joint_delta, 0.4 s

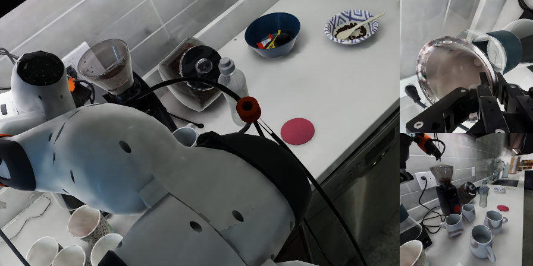R joints 41 16 20 -101 23 154 -128, 372 688 297, 9 68 -72, -14 -71 -69, 14. Camera -1 -1 846, 54 39 -75, 23 -92 -31

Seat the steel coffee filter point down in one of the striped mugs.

R442373540360669539350486
